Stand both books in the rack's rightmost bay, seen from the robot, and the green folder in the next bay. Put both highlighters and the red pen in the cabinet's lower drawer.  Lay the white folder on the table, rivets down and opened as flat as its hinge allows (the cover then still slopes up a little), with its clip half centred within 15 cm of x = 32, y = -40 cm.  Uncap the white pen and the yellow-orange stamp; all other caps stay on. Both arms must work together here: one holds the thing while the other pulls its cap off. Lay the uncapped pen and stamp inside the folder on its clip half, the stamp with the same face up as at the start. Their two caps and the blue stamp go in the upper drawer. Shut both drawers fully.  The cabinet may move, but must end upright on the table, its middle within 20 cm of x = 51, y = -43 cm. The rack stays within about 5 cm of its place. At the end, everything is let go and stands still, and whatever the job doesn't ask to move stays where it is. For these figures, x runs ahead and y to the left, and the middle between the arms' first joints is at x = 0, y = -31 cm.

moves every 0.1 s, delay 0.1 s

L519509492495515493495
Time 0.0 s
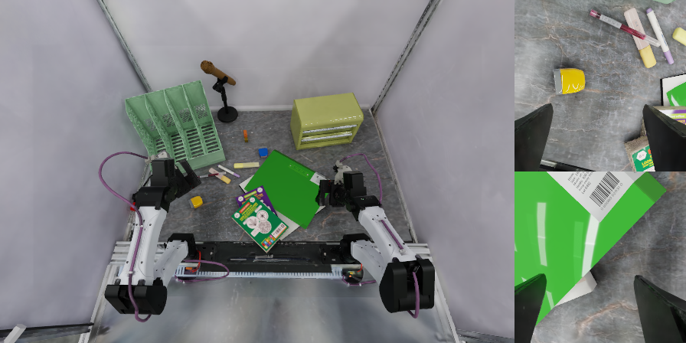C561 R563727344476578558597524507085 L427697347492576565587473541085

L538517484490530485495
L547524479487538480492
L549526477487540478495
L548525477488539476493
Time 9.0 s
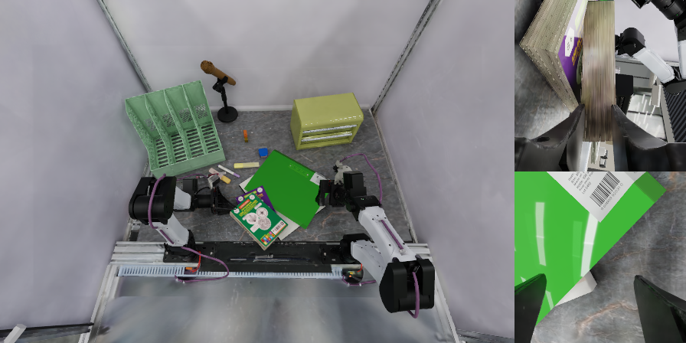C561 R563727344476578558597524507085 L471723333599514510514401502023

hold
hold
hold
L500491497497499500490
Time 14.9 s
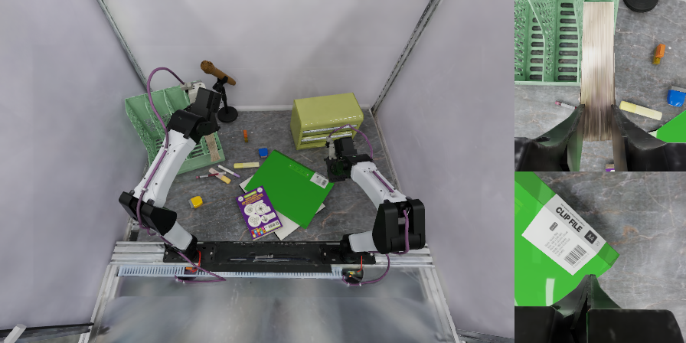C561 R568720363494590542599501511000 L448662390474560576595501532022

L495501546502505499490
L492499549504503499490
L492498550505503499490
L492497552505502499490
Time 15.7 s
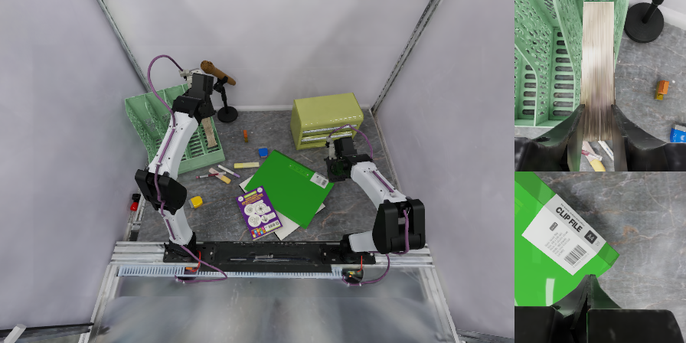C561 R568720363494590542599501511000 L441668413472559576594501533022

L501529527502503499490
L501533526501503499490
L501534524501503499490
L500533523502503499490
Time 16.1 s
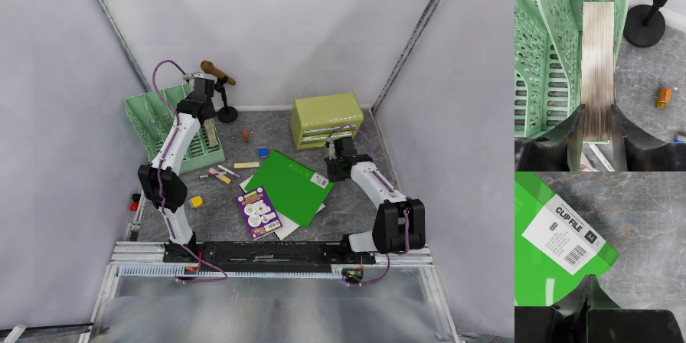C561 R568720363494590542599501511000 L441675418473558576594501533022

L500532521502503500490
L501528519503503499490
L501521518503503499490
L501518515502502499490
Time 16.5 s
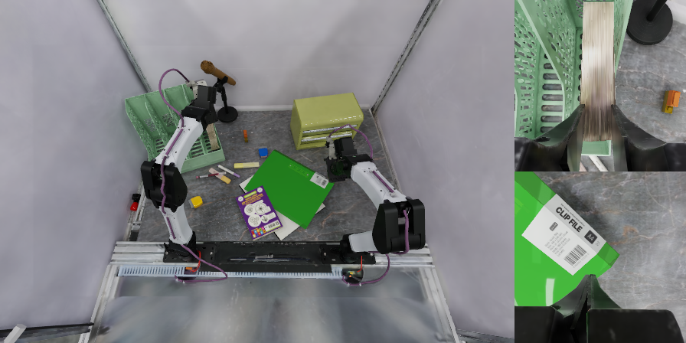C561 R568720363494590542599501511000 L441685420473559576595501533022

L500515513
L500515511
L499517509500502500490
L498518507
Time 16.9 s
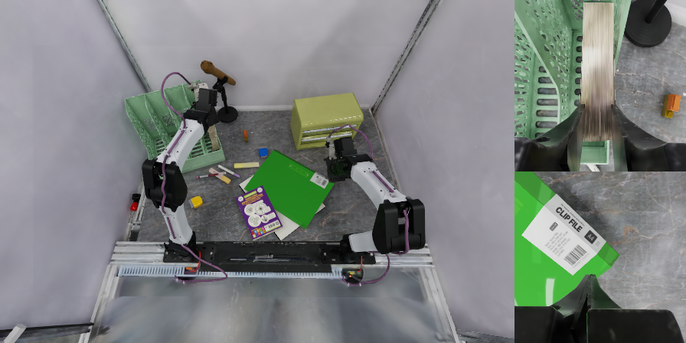C561 R568720363494590542599501511000 L441687422474557578595500532022

L499521505497502500490
L499524503495502500490
L500525501494502500490
L500524500494502500490
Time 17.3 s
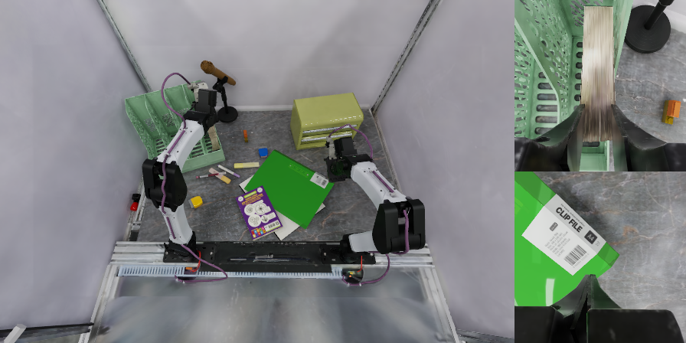C561 R568720363494590542599501511000 L440687423473555579595500532022

L501524500494502500490
L501524500494502500490
L500525500494502500490
L500525500494502500520
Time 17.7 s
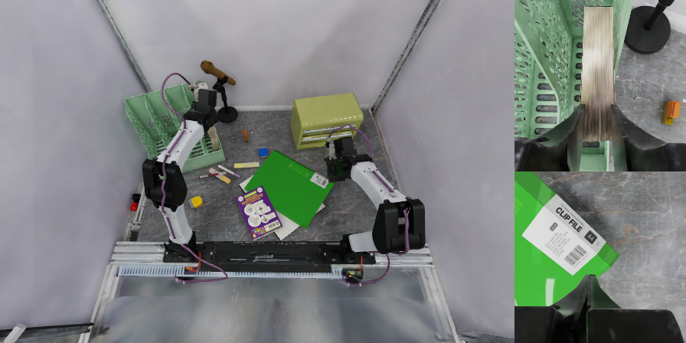C561 R568720363494590542599501511000 L440687423473555579595500532022

L501524499493502500520
L501524498493502499519
L500517498494501500500
L499507496496501500500
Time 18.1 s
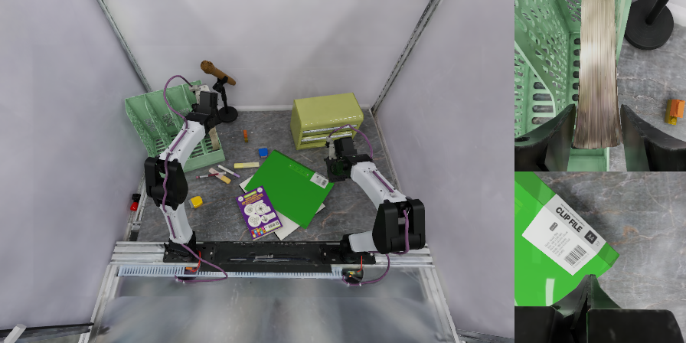C561 R568720363494590542599501511000 L441693424474557578595501531041

L499499496
L500497497
L499495498
L499494499
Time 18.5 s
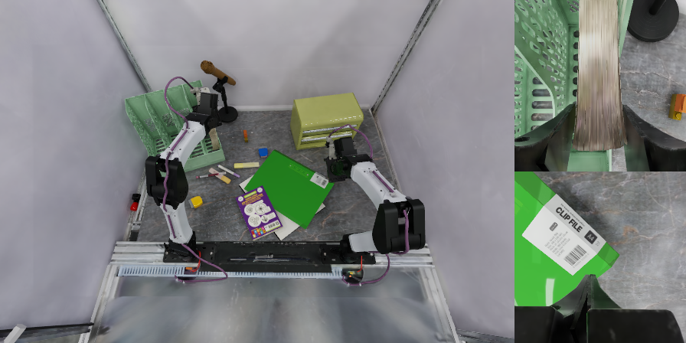C561 R568720363494590542599501511000 L440695423475560576595501530041

L499494500
L500493501
L500492502
L500492502
L500492502
L500493502
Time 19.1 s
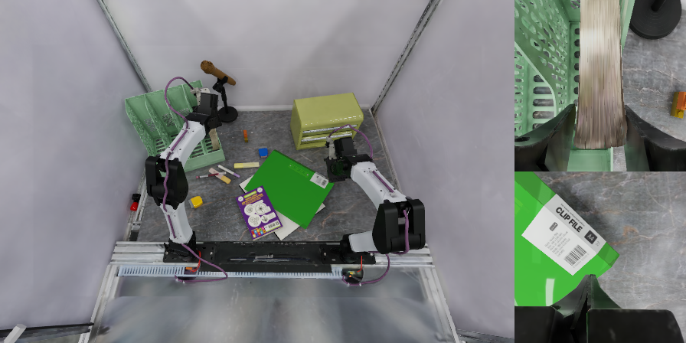C561 R568720363494590542599501511000 L440695423475561575595502530041

L500494501
L499496501
L499496501
L500496500
L500497500
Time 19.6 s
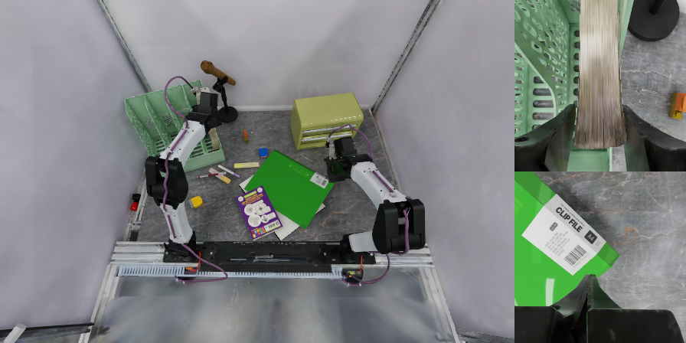C561 R568720363494590542599501511000 L440694423475560576595501530041

hold
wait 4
L507488483498501499500
L514478467496502498500
L525470452494510492500
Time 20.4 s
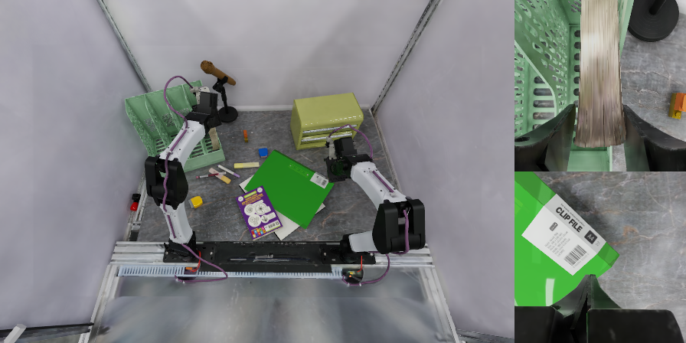C561 R568720363494590542599501511000 L440693422475560576595502530041

L535468445494517486500
L534494441489523480505
L530525439483527476505
L526553437477529474507
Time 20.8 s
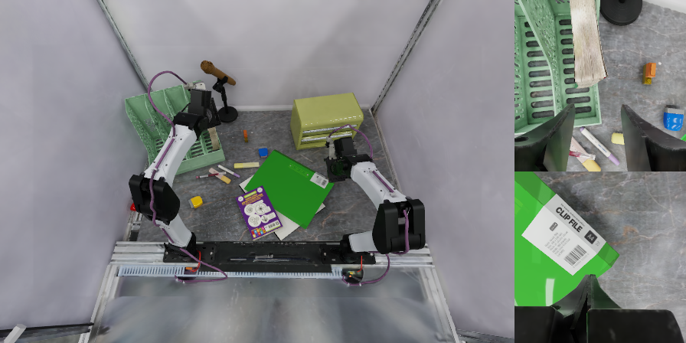C561 R568720363494590542599501511000 L447678408493561579598489517044

L524561438475530472500
L526555437477530470506
L530545435480530467500
L531538432482529464506
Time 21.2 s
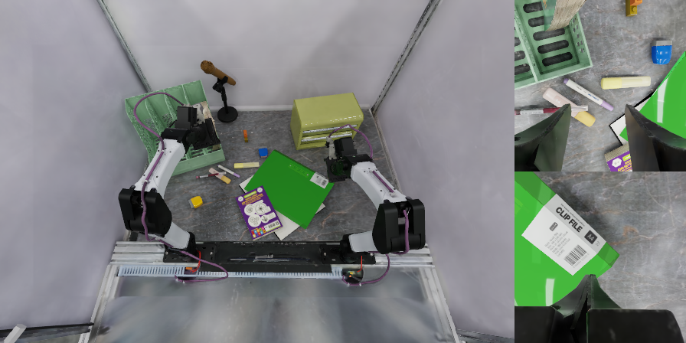C561 R568720363494590542599501511000 L449693390525574563594467501051

L530535431483528462500
L529533432483526460506
L528529433484524459500
R500498506502500501500 L527524437486520458506
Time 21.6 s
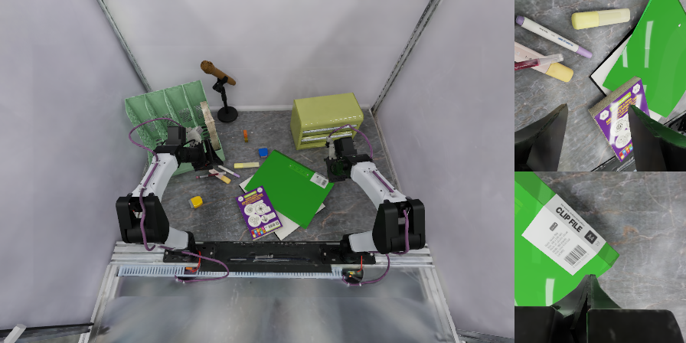C561 R568720363494590542599501511000 L453704371558570542578438494057

R499496511504500501500 L526520440488517458500
R500508509504500501500 L525519448490513460505
R500519506 L524520456490510462500
R501526503 L523523467491508469500
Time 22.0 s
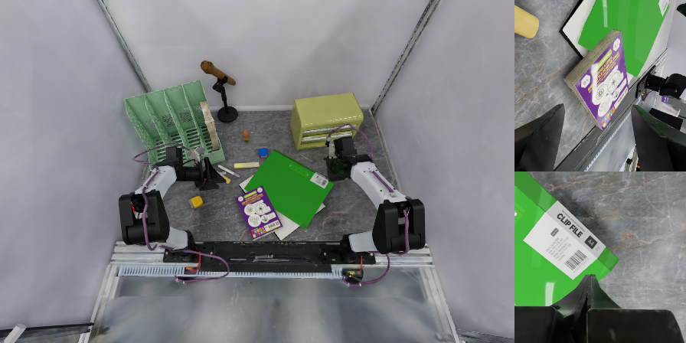C561 R568721364494589545599501511000 L457712355582551526554416496063

R501526503 L522524475492506475500
R501523504500501500500 L520520481494505482500
R501525501498501500500 L519518482494504486500
R501519500 L516510485494504488500
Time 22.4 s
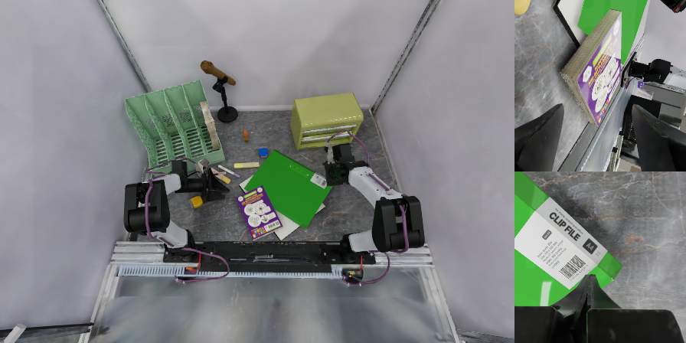C561 R568728363494589545599501511000 L461721349590538521539408499064

R502515499 L512505486493503490500
R502513498497500499500 L508500489493502491500
R502512498497500499500 L508500487493502491500
R502512497496500500500 L508500486492503491500
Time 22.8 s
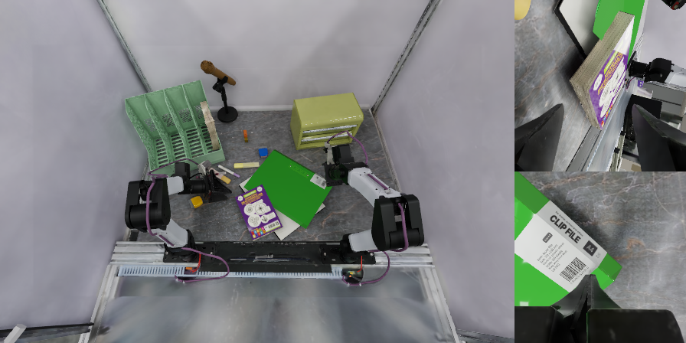C561 R568729364494589546599501511000 L463723349591536521538407498064

R501512497496500500500 L508500485492503491500
R501511496496500500500 L507500486492503492500
R501508496 L505499489494502494500
R501504496 L503497494497501496500
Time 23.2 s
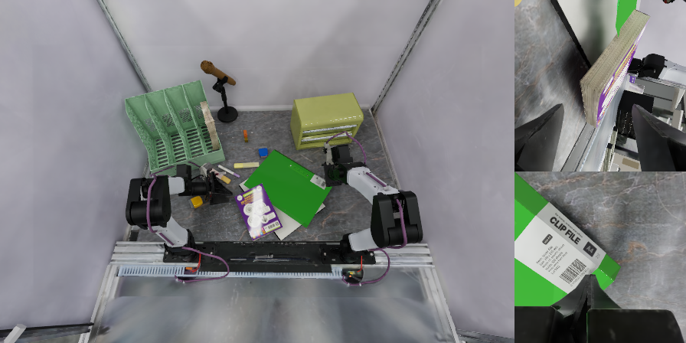C561 R568731364494589545599501511000 L464723346593533518533406502064

R501502496 L501498497
R500502496
R500502496
R500502496
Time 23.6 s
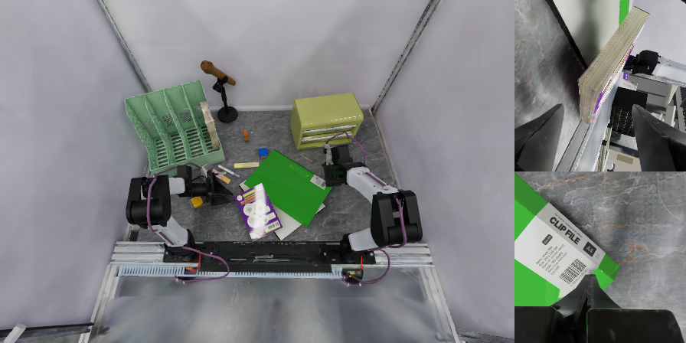C561 R568731364494589544599501511000 L465722345594530517530405503064

R500502496
R500501496
R500501496
R500501496
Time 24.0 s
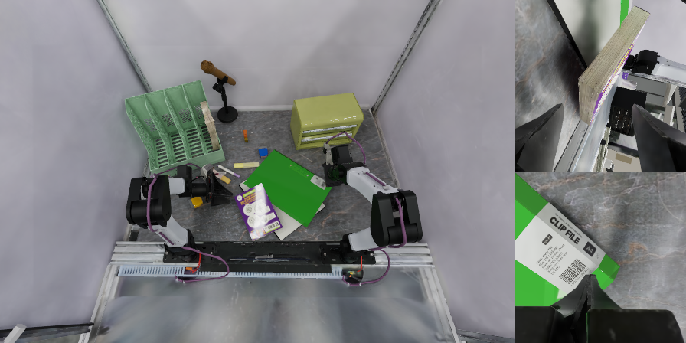C561 R568731364494589544599501511000 L465722345594530516530405504064

R500501496
R500501496
R500501497
R500501498
R500501498
R500501497
R500501498
R500501498
R500501498
R500501498
R500501498
R500501498
R500501498 L505500506501499501500
R500501498 L510500512502498501500
R500501498 L516500513502498501500
R500501498 L519500513503498501500
R500501498 L520499514503497500500
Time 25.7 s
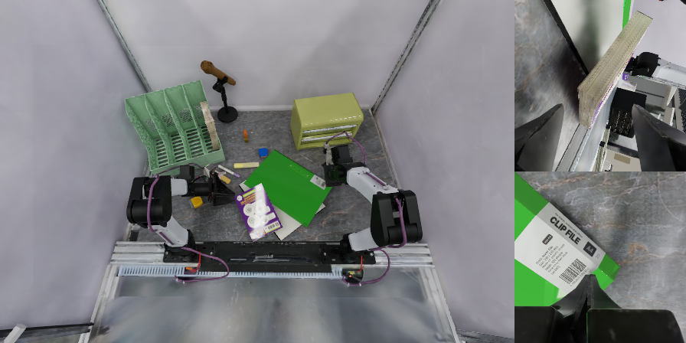C561 R568731364493589544599502512000 L468723346594531516530405505064

R500501498 L520498516504497500500
R500501498 L522497517504496500500
R500501498 L523497518504496500500
L526500512503498499500
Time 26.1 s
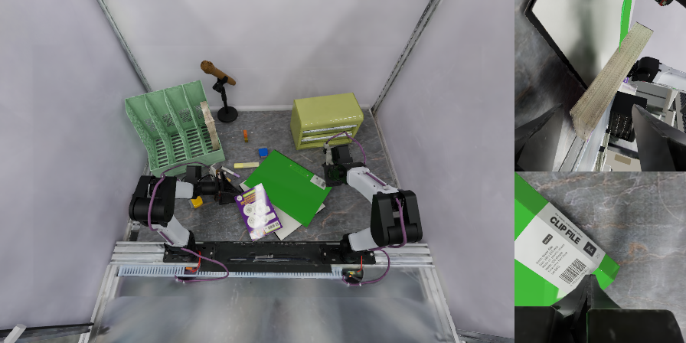C561 R568731364493589544599502512000 L474724347594531516531405505064

L526502508502500499500
L520501507
L512498507503498499500
L505496509504497499500
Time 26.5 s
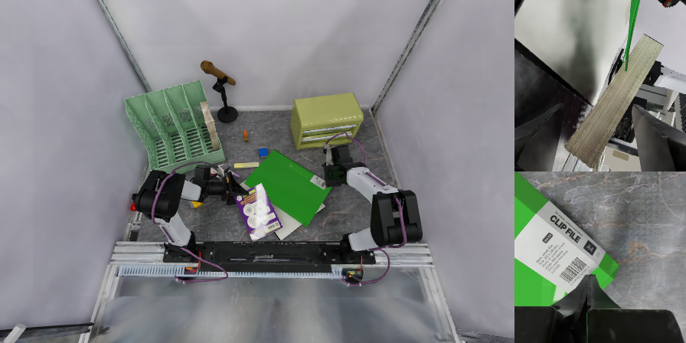C561 R568732364493590544599502512000 L481726347594531514531405506064

L504491509505498497500
L504486509507500496500
L502483507507500492460
L498480505507500489460
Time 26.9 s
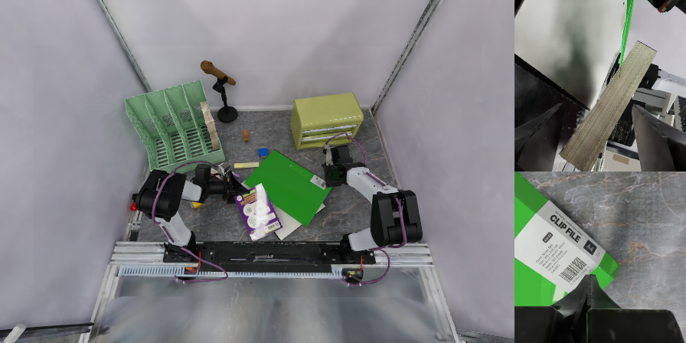C561 R568732363493590544599502512000 L482725349594530516529405505059

L496479502507501487460
L494484502504499489470
R500503500 L493490501502499491474
R500504500 L493495500499498493479
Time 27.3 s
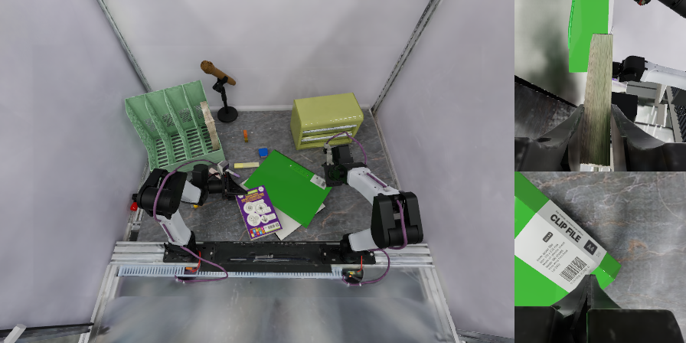C561 R568731363493589544599502512000 L481721349597519515519402500022

R500504500 L495494501500499494479
R500503500 L497492501501499496479
R500504500 L499492502501500497490
R500503500 L499492502
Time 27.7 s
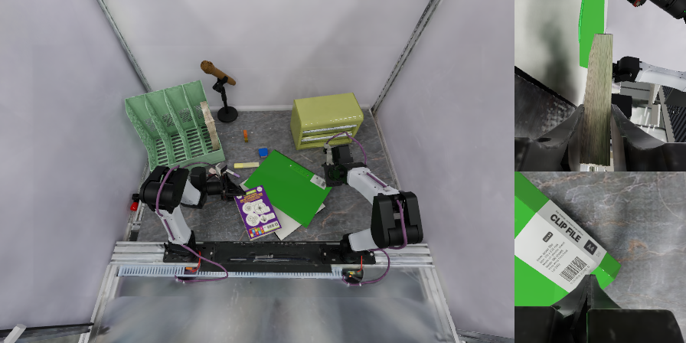C561 R568731363493589544599502512000 L480721348597515517515401501021

R500503500 L499493502
R500503500 L499494502
R501502500 L499494502
R501502500 L499495501
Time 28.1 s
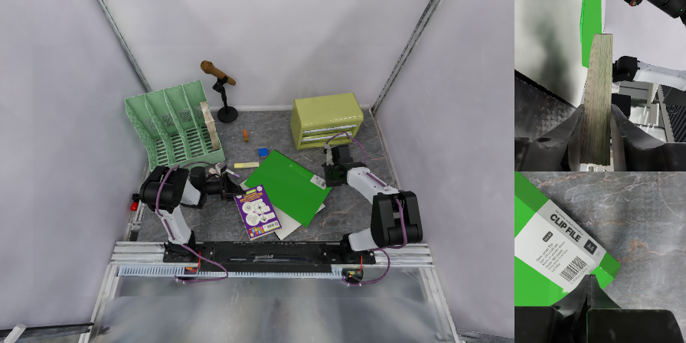C561 R568731363493590544599502512000 L480720348598514516514401501021

L499497501
L500498501
hold
hold
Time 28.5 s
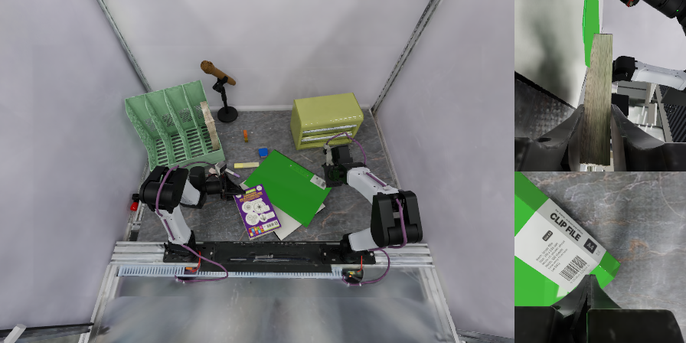C561 R568731363493590543599502512000 L480720349598513517513401502021

hold
hold
L500491499497499501490
L500482497493499502490
L499472501494496504490
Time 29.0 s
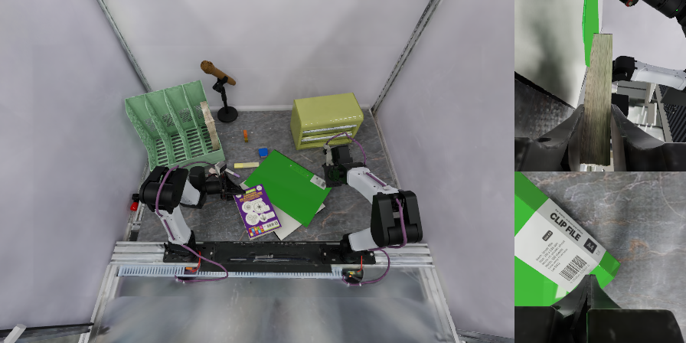C561 R568732363493590543599502512000 L480719349598514517513401502021

R500499502 L498468507496493505490
L495462517506487508490
L492458526513481510490
L488460531519475513490
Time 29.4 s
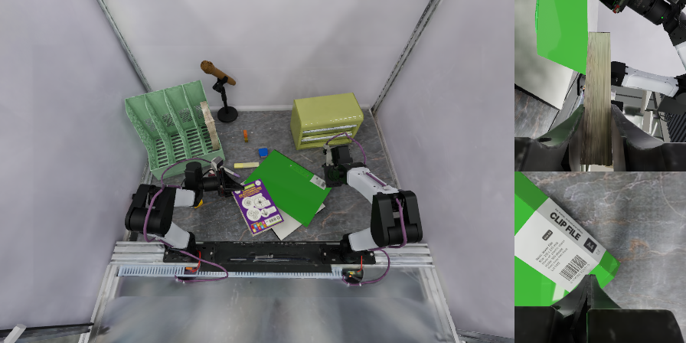C561 R568732363493590543599502512000 L479708350596517524517402502021

L485464534522472515490
L482471536521469518490
R500499502 L479473538521468519490
R500499502 L476470538522468522490
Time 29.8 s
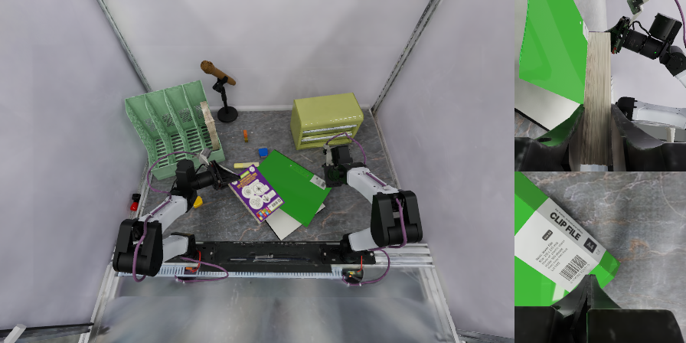C561 R568732363493590543599502512000 L475698357583522551531406489021

L475465537523469524490
R500499502 L472460536523469526490
R500499502 L470455536523469528490
R500499502 L466450534523469529490
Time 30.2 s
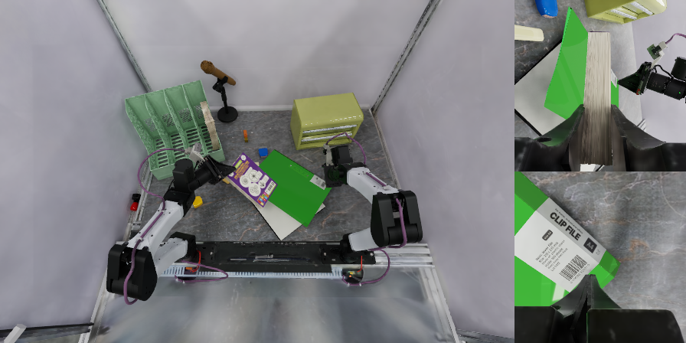C561 R568732363493590543599502512000 L469692364561528574555418485021

R501499502 L464446533523469530490
R501499502 L462442530522469531490
R500499502 L461439527522469531490
L461438523521470531490
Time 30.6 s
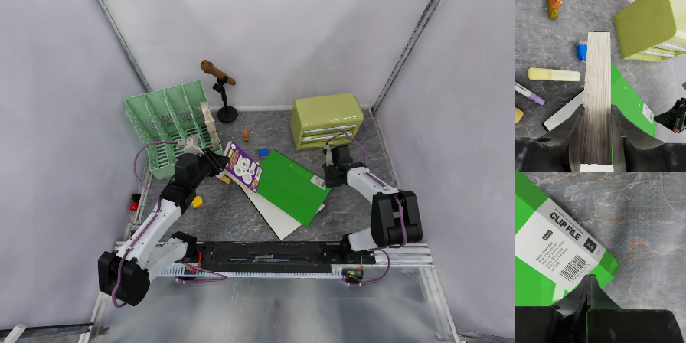C561 R568732363493590543599502512000 L463684370535531589579439490021

L460439521520469530490
R501499502 L462443519517470529490
R501499502 L464446516514471528490
R501499502 L466450513511473526490
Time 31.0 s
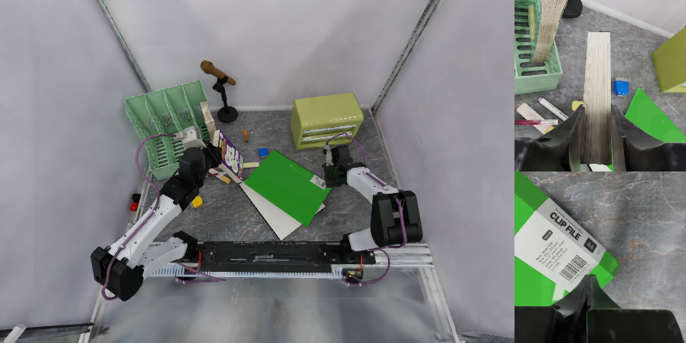C561 R568732363493590543599502512000 L456674375507526596594466502021

L468452510510475524490
L471457507508477522490
L474462505506479520490
L479465504505482517490
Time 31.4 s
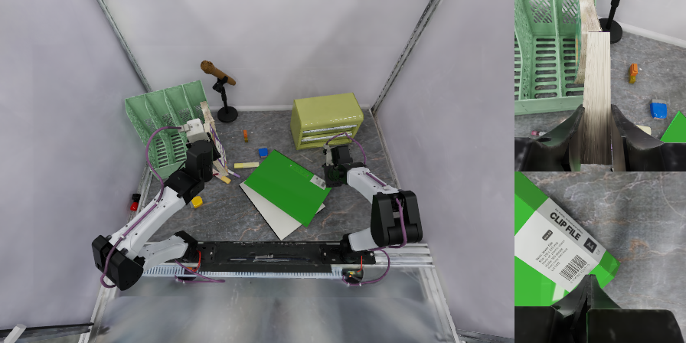C561 R568732363493590543599502512000 L450668377485523596598489518021

L484467504505485514490
L487470503505488509490
L490473501506491506490
L492474500506493503490
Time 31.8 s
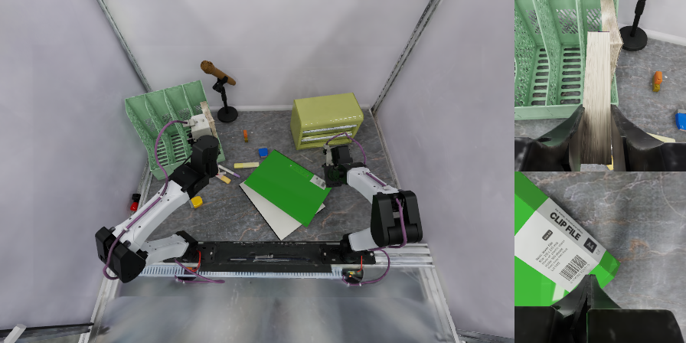C561 R568732363493590543599502512000 L447666379474521594596501526021

R500499502 L493475500506494502490
L494475500507495501490
L495475501507495501490
L495477501507495501490
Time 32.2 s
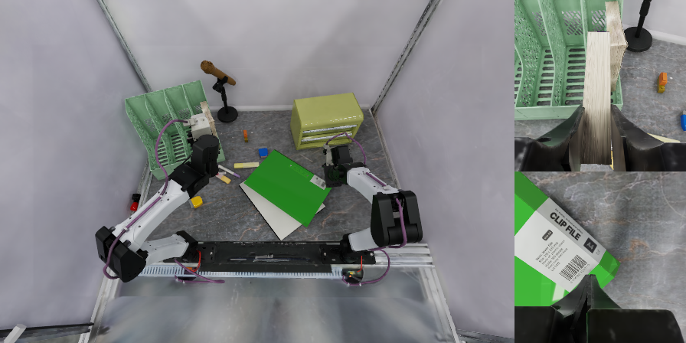C561 R568732363493590543599502512000 L446665378472521594596503528021

L496482501506496500490
R500499502 L498489501504497499490
L499496501
R500499502
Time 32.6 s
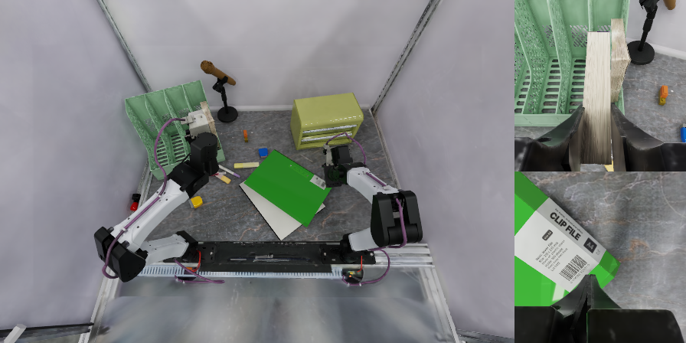C561 R568732363493590543599502512000 L445660379468515594595502532021

L502502501
R500499502 L502502501
R500499502 L502502501
L502502500
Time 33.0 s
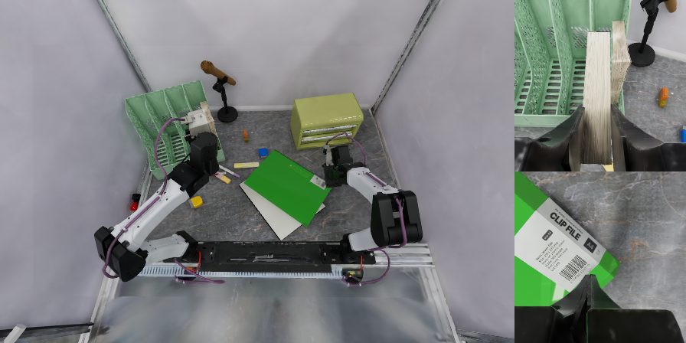C561 R568732363493590543599502512000 L445659379468515593595502532021

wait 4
L501500512501503499490
L500500523501504499490
L496500534502504499490
L491500539502503500490
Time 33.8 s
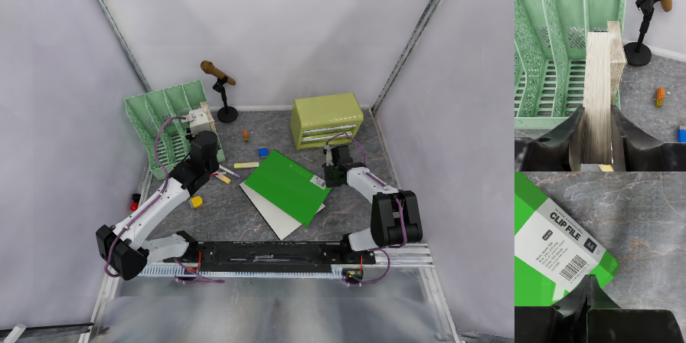C561 R568732363493590543599502512000 L445660382469516594595501531021

R500499502 L490498541503503500490
L490495542503504500490
R500499502 L489492545504503499490
L488491546505503499490
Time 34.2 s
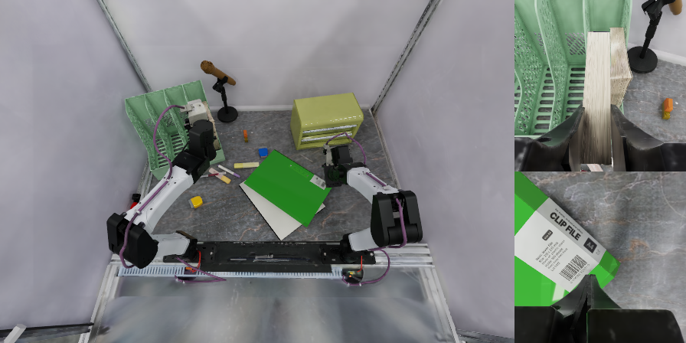C561 R568732363493590543599502512000 L441664394469518593595503531021

L491490536505503499490
L490493535506502499490
L488496535506501500490
L489494529506500500490
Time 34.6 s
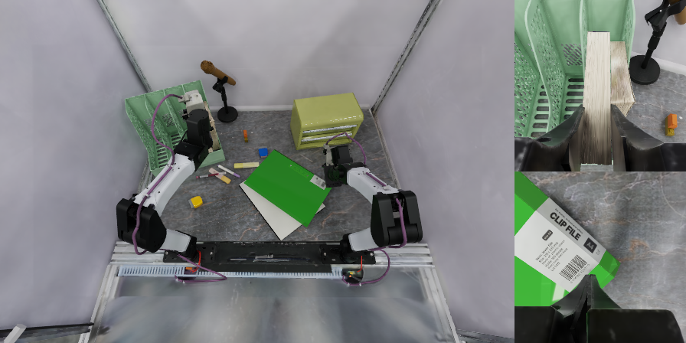C561 R568732363493590543599502512000 L437665405469518593595502531021

L491501521506500500490
R500499502 L495505512506501500490
R500499502 L498509507507501499490
L498521503505501500490
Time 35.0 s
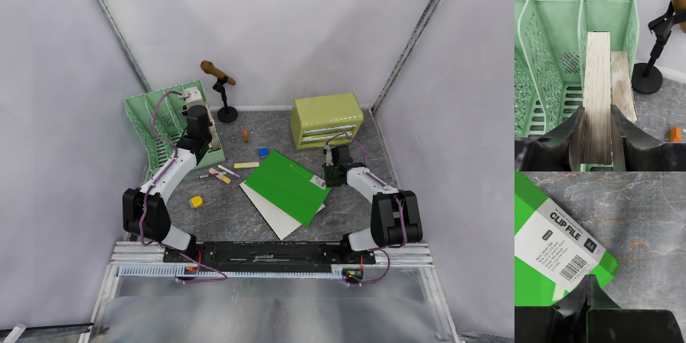C561 R568732363493590543599502512000 L436667411468515594595501532021

L497533500
R500499502 L497536499
R500499502 L498532498
L499528498
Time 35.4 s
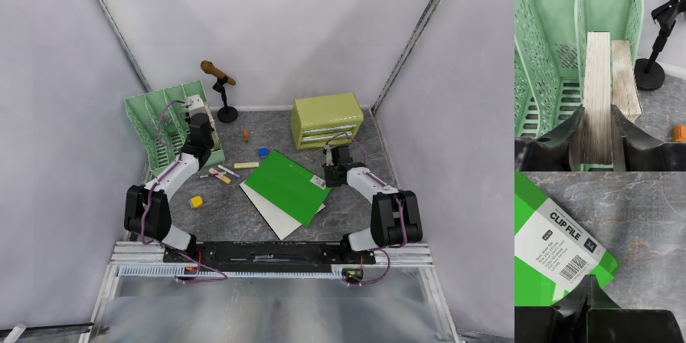C561 R568732363493590543599502512000 L436676411468515594595501532021

L499525497503500500490
R500499502 L499523497503500500490
R500499502 L498518497503500500490
R500499502 L498516497
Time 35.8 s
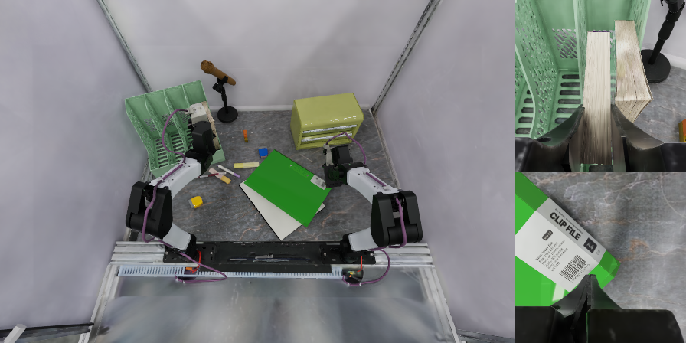C561 R568732363493590543599502512000 L435684410468515594595501532021

R501499502 L498513497502500500490
R501499502 L499513496
R500499502 L499513496500500501490
R500499502 L499514495
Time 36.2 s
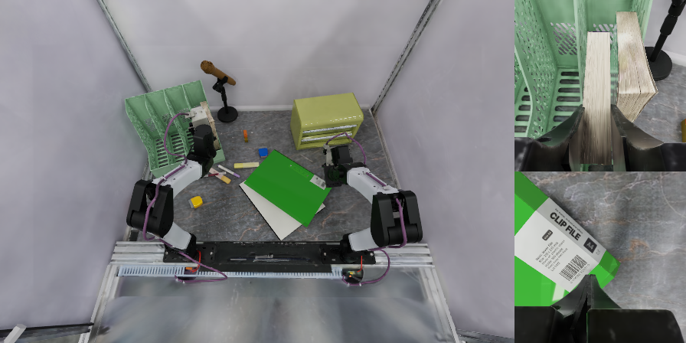C561 R568732363493590543599502512000 L435687410468515594595500532021

L499515495
L498516495499500501490
L498514495
L498514495
